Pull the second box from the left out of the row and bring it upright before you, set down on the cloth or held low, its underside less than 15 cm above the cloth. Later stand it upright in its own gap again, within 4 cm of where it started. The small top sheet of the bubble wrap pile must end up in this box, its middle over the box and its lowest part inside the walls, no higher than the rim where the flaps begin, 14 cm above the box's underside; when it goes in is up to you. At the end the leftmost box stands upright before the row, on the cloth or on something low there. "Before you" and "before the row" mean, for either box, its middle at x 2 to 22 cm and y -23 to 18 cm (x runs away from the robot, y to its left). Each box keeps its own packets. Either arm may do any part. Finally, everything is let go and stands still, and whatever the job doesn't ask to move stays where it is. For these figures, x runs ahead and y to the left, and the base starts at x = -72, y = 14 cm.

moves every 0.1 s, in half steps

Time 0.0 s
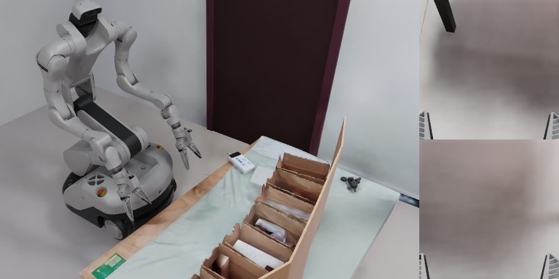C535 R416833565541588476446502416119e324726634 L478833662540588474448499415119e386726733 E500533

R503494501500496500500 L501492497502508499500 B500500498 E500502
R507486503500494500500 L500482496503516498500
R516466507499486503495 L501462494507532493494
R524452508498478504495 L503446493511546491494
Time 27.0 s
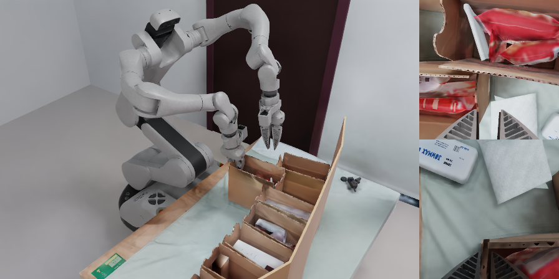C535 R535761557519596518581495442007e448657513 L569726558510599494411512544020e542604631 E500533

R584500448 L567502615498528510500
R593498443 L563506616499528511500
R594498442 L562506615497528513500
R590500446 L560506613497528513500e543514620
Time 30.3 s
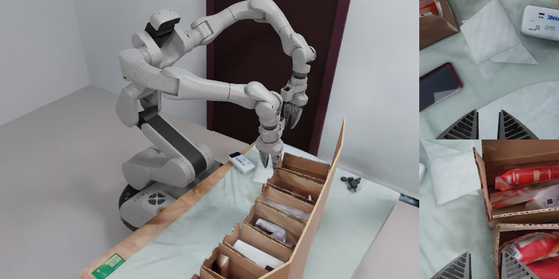C535 R563735535513597522585501447030e470648525 L595731606494600494434501575020e557605673 E500533

R510480579502474499500e517472515
R510490569502478499500e517474515
R510488544499484498500
R506492521499492498500
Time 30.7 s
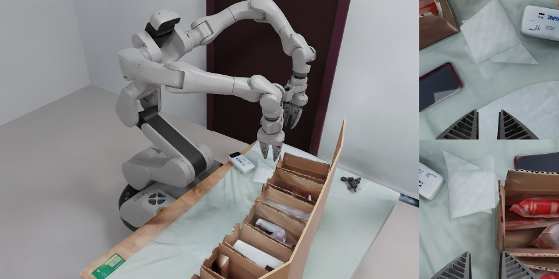C535 R565733546510597524591500459030e473645528 L595731606494600494434501575020e557605673 E500533

R501498507
hold
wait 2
R513502507
R527506517
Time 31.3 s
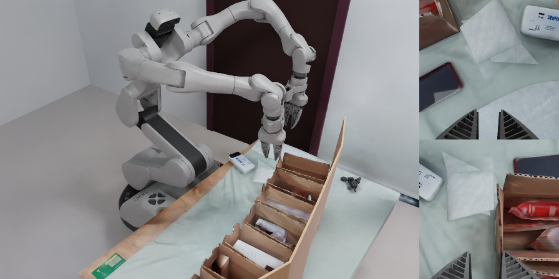C535 R567733547511597524591500459030e474645530 L595731606494600494434501575020e557605673 E500533

R542516536500502500500
R554522549
R542544543
R526566536
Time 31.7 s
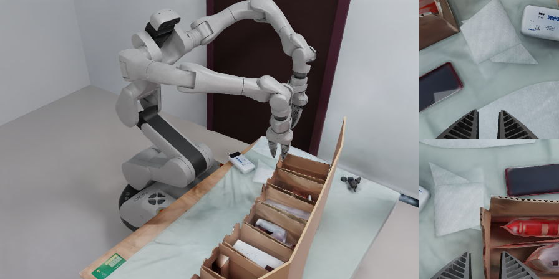C535 R575738554511597523591499458030e482651539 L595731606494600494434501575020e557605673 E500533

R515578529
R510582525
R505568519
R503554516
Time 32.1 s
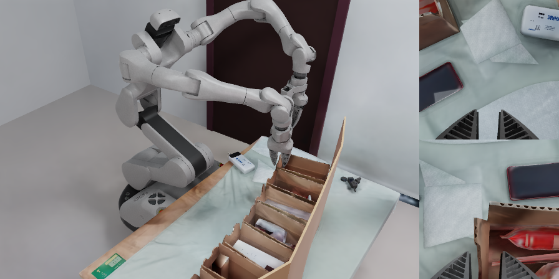C535 R578752558511597524591500458030e485661547 L595731606494600494434501575020e557605673 E500533

R506556513
R508566514
R505556516501500502496
R502542519
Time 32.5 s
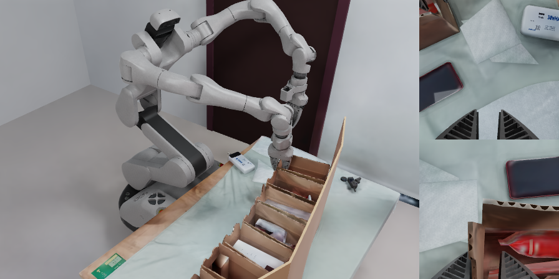C535 R580762559512597523591499458027e488670557 L595731606494600494434501575020e557605673 E500533

R500522513501500502488
R499510508503500503491
R500502503500500503480
R500498503500500503484
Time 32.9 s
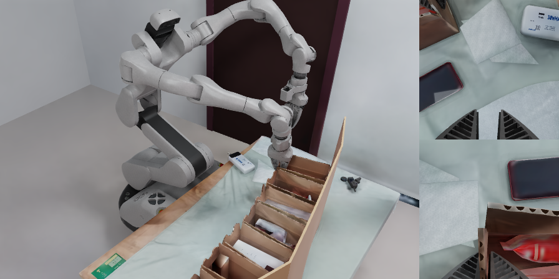C535 R580763560512597523591499458006e488672560 L595731606494600494434501575020e557605673 E500533

R500498503501500502495
R500500500501500502495
R500502500501500502495
hold
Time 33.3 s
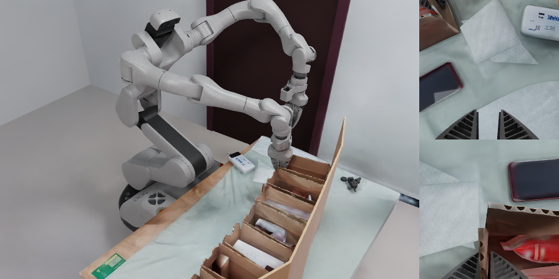C535 R580763560512597523591499458006e488671560 L595731606494600494434501575020e557605673 E500533

hold
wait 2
R500486500499500498495
R498472501498500494495
R493450508496500488495e452418348
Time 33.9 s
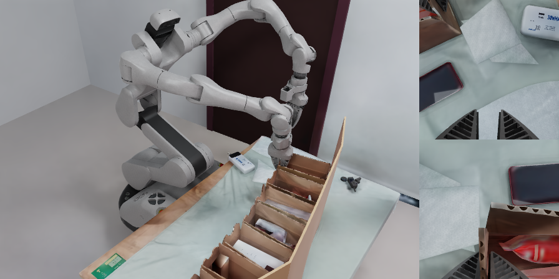C535 R580761562513596524591498459006e486668554 L595731606494600494434501575020e557605673 E500533

R481430502493502485495e441408347
R454434506493502488495e437420371
R433448518495502494495e437440399
R401472531e434462415
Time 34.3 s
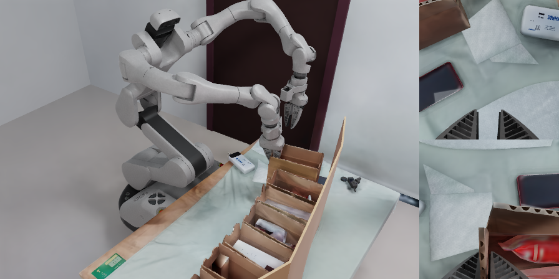C535 R573754566518596521591492459006e478657534 L595731606494600494434501575020e557605673 E500533

R389488538
R383494543
R383494543
R385496542
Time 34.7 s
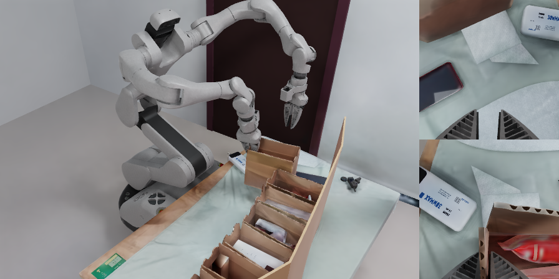C535 R550752576518596521591492458006e465655522 L595731606494600494434501575020e557605673 E500533

R385500542
R395502526e445524473
R407504508e443520474
R417506474
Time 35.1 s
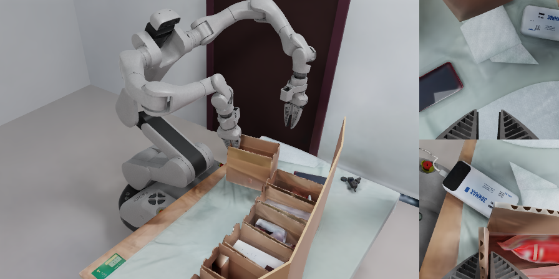C535 R527753581518596521591492458006e452658515 L595731606494600494434501575020e557605673 E500533

R425506448
R446502433
R465496434
R480494449
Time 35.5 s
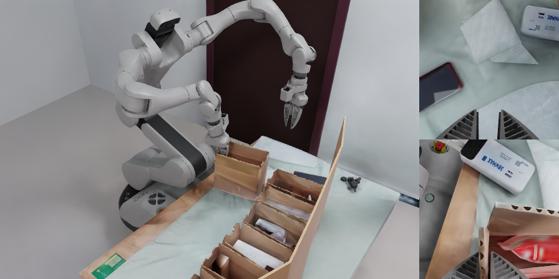C535 R515754570517596520590493458006e437656510 L595731606494600494434501575020e557605673 E500533

R491494466
R499494486
R502496496
R504496499
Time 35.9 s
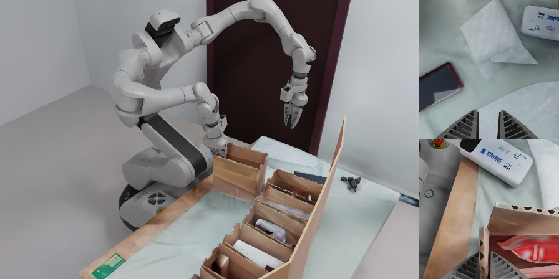C535 R514754567518596520590492458006e433655509 L595731606494600494434501575020e557605673 E500533

R504496499
R504498499
R503498497
R503498497
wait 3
R500514500
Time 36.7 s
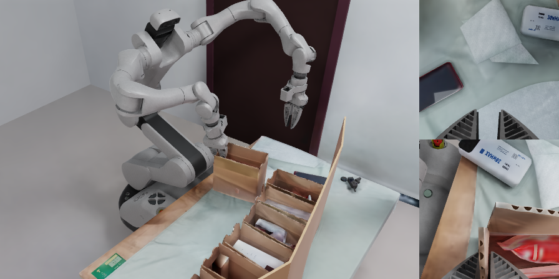C535 R514754567518596520590492458006e433655509 L595731606494600494434501575020e557605673 E500533

R500528500
R498542501
R498548504503500503495
R497538505506500511495
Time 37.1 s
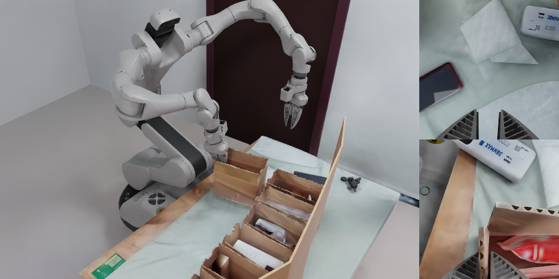C535 R515760566518596520590492458006e433658510 L595731606494600494434501575020e557605673 E500533

R497528505507500515495
R500514503505500509495
R497508503
R497504503501500502526
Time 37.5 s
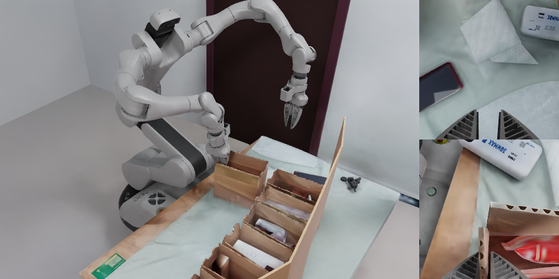C535 R515763566512596523591498458006e436659510 L595731606494600494434501575020e557605673 E500533

R497504503501500502526
R495504504501500502519
R494504502
R497502503
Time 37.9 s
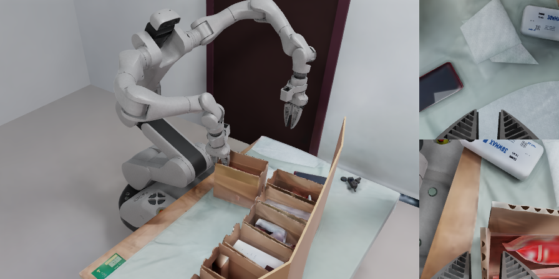C535 R514764567512596524591499458030e436659510 L595731606494600494434501575020e557605673 E500533

hold
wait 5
R498480494
R495462491
R494422479
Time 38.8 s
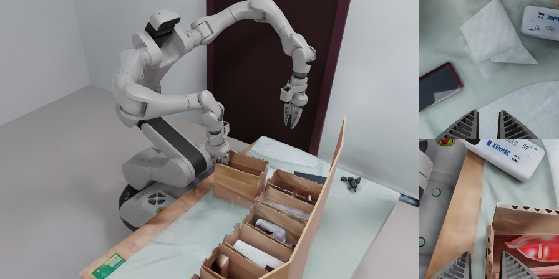C535 R513759566511596525591500458030e435656510 L595731606494600494434501575020e557605673 E500533

R487392472
R492386465
R494392467
R496422475
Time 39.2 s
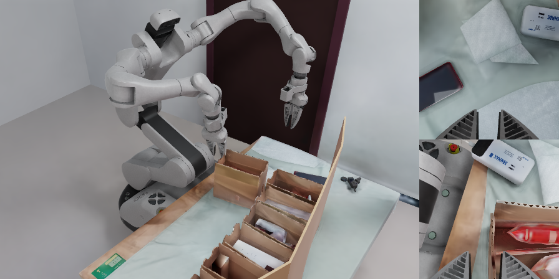C535 R510739562511596525591500458030e429646508 L595731606494600494434501575020e557605673 E500533

R499448483e486488498
R500476490e494500499
R498496494
R497502497
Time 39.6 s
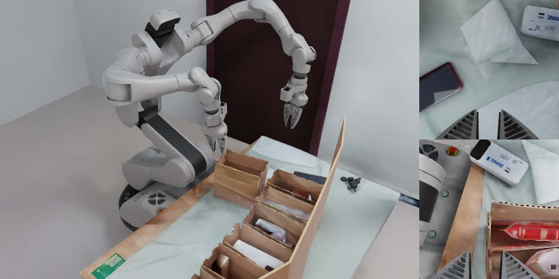C535 R510734561512596524591499458030e428645508 L595731606494600494434501575020e557605673 E500533

R497502497
R497502497
R499502496
hold
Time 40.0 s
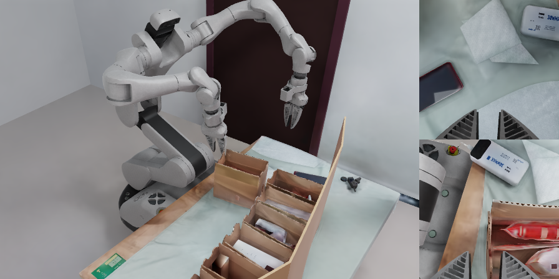C535 R510734560512596524591499458030e427645508 L595731606494600494434501575020e557605673 E500533

hold
hold
hold
hold
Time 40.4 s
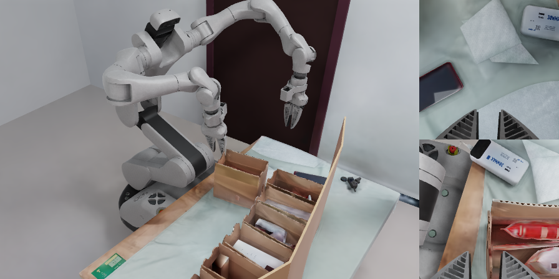C535 R510734560512596524591499458030e427645508 L595731606494600494434501575020e557605673 E500533

hold
hold
hold
hold
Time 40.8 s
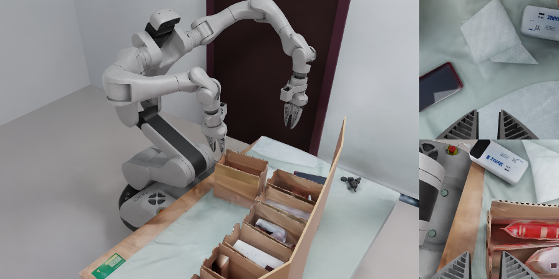C535 R510734560512596524591499458030e427645508 L595731606494600494434501575020e557605673 E500533

done
